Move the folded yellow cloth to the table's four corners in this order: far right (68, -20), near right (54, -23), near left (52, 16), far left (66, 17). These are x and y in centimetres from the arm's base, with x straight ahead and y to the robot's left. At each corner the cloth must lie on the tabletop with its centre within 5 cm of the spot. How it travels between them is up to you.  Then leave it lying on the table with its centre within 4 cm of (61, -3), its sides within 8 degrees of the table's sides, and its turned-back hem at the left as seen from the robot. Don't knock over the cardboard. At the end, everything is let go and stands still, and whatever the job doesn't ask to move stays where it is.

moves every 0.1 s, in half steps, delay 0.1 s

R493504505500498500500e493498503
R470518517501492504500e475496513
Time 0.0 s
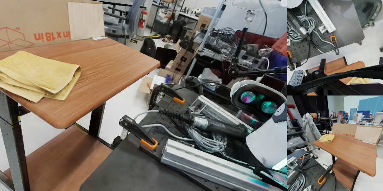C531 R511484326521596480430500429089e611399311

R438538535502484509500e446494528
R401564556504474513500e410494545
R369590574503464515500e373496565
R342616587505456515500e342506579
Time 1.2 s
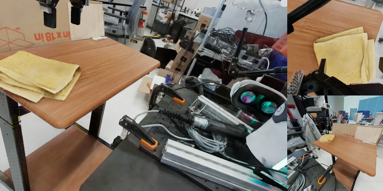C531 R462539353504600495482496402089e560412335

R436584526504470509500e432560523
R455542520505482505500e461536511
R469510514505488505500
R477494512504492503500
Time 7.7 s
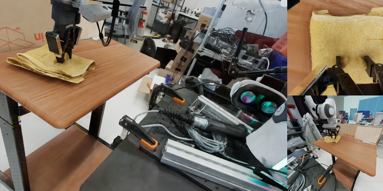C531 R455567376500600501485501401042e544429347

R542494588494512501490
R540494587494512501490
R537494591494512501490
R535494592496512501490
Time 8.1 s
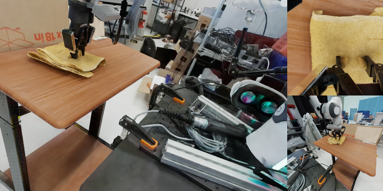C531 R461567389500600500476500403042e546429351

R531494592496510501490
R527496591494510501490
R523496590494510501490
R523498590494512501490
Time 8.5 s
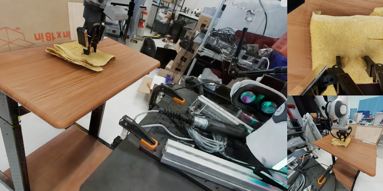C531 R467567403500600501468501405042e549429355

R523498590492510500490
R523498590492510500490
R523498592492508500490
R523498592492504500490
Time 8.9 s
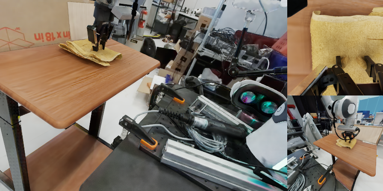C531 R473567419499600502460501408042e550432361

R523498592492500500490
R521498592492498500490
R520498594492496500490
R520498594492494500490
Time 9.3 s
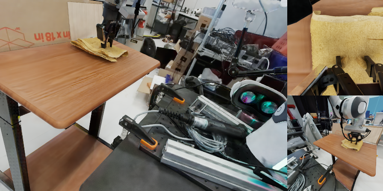C531 R477567431500600502457502410042e552435365

R519500589491494502490
R534498578491494502490
R550494567491496502490
R547494550491496502490
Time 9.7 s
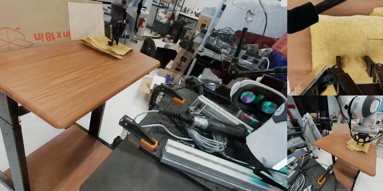C531 R482567444500600502457502410042e553439371

R561492520491496502490
R571490493491494502490
R574490476491494502490
R590488459493494503490
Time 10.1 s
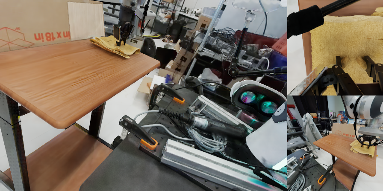C531 R491567452500600501457501410042e557438374

R602488449493496503490
R607488444493496503490
R606488429491496502490
R602488418491494502490
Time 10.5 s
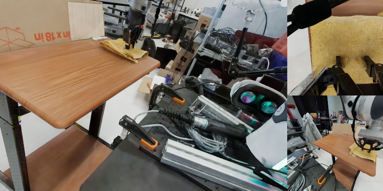C531 R503567449500600502457501410042e561432372

R583488419493494503490
R549488404493494503490
R519488392493496503490
R498488394494496501490
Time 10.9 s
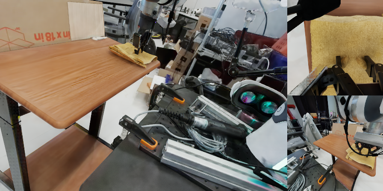C531 R512567442500600501457501410042e566426369

R479488388494496501490
R467490386493498503490
R462490384
R460490384
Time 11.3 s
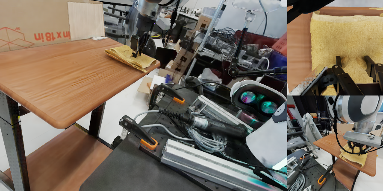C531 R510567429500600500459500409042e565422364

R460490384
R460490384
R459490386
R459490386
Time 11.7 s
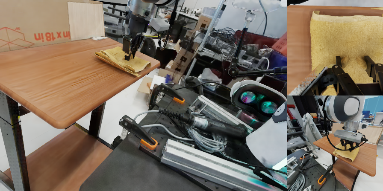C531 R503567415500600500460500409042e563420359

R461490388
R463490389
R462490391
R464490391
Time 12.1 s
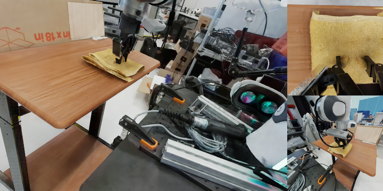C531 R496567401499600499459499409042e560418353

R464490393
R464490393
R464490395
R464490395
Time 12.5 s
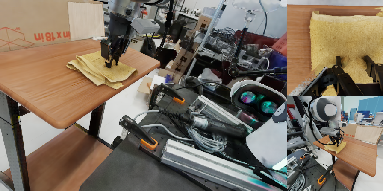C531 R489567388499600499459499409042e558417348

R464490395
R465490397
R465492397
R465492397
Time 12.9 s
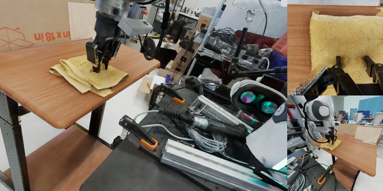C531 R482567374499600499459498409042e555417343

R464494401
R452494411
R440496421
R441496439
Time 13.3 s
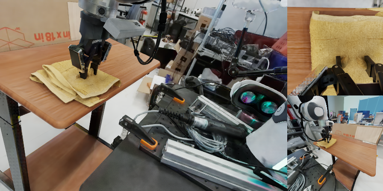C531 R477567361499600499459498409042e553417339

R426498471
R414500500
R413500516
R405500528
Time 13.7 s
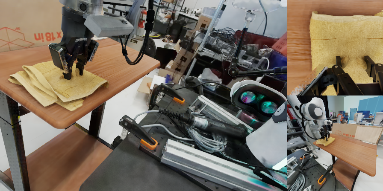C531 R468567356498600499459498409042e550420337

R402502534
R399500539
R399500549
R401500556
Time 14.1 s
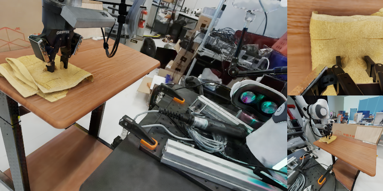C531 R455567360498600499459498409042e544426339

R414502554
R452498566
R489494577499496496490
R510492573497494495490
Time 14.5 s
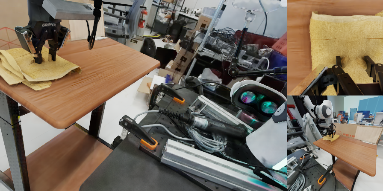C531 R446567368498600500457499410042e540432342

R534490574497494495490
R551490571497494495490
R562490569496494497490
R574490568496494497490
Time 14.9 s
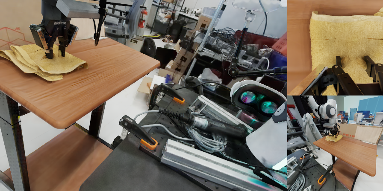C531 R449567379498600500457499410042e541433346

R583488565496494497490
R589488564496494497490
R592488563496492497490
R590488559496492499490
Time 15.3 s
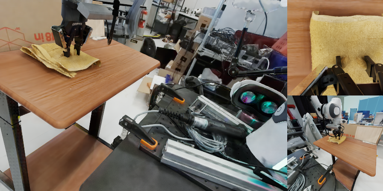C531 R456568389499600500456500410042e544431349

R583488553494494499490
R570488538494494499490
R560488528494494499490
R549488520496494501490
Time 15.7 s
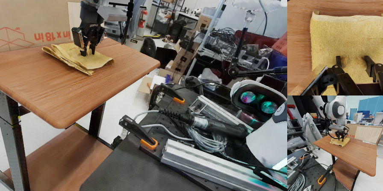C531 R466567399500600501457500410042e548429353

R544488515496494501490
R540488512496494501490
R538490512494494499490
R535490509494496499490
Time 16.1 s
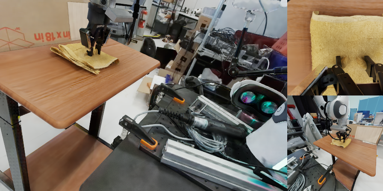C531 R471567403499600501457500410042e550428355

R533490509494496501490
R531488506494496501490
R533488507494494501490
R528490503496494501490
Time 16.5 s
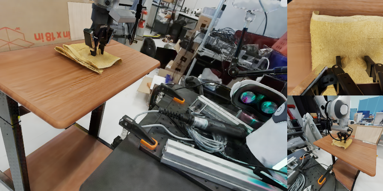C531 R474567406500600501457500410042e551428356

R523490498496496501490
R519490496496496501490
R518488493494496501490
R518488493494496501490
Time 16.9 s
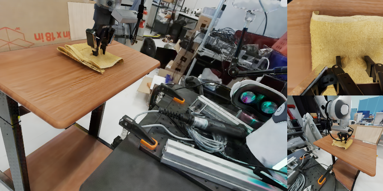C531 R475567407500600501457501410042e551427356

R518488493494496501490
R516490493496496499490
R510490492
R504490491
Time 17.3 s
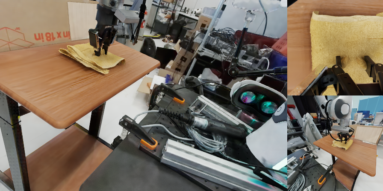C531 R477567407499600500458499409042e552426356

R498492491
R495494493
R495496495
R494496497
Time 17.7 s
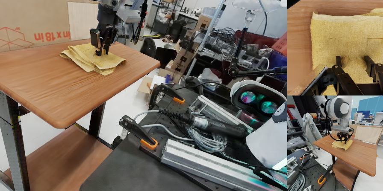C531 R478566406500600499459499409042e553426356

R494498501
R496498501
R495498503
R495498503
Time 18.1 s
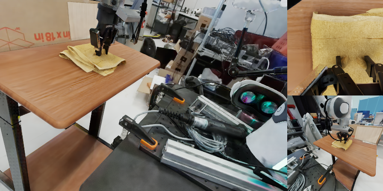C531 R478566405500600499459499409042e553425356

R495500503
R495500503
R495500503
R495500503
R495500503
R497500504
R497502504
hold
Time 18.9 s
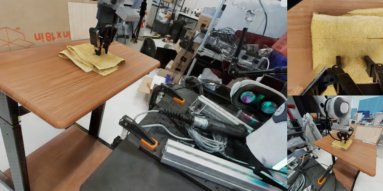C531 R477566406500600499459499409042e553425356

hold
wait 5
R500498500500500500514
R500492500500500500509
R500470500500500500522
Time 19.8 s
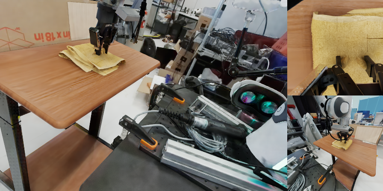C531 R477566406500600499459499409045e553425356

R500448500500500500515
R503420496500500500533
R507398493500500500526
R517386487500500502522
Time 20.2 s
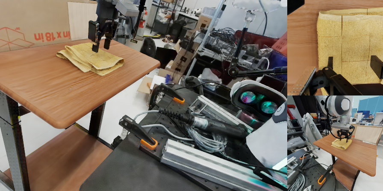C531 R476561407500600499459499409071e555424355

R526384483500500502513
R528414481
R528448481
R526476481
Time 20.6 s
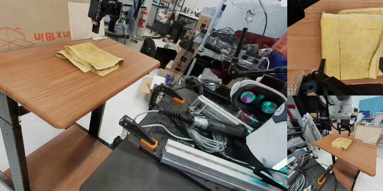C531 R476547407499600499458498409089e560418351

R522492482
R519494485
R517492487
R514490491
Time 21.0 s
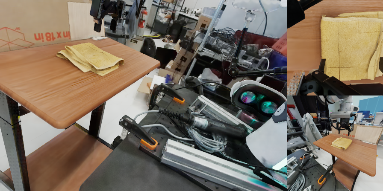C531 R478546406500600498458498409089e561416350

R509490494
R505492497
R500496500
hold
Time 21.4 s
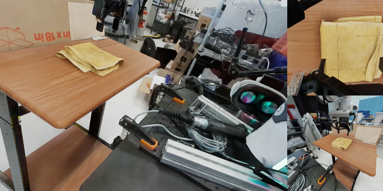C531 R480545404500600498458498409089e563415349

R495504503
R495504503
R495504503
R495504503
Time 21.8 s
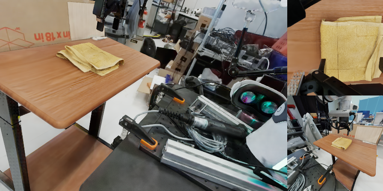C531 R480544404499600499459498409089e563414349

R496504501
R498504502
R498504502
R498504502
R498504502
R498504502
R497504504
R497502504
R497500504
R495498503
R496498501
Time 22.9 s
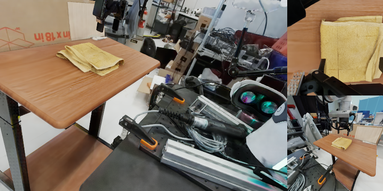C531 R480545404499600499459498409089e563415349

R496498501
hold
hold
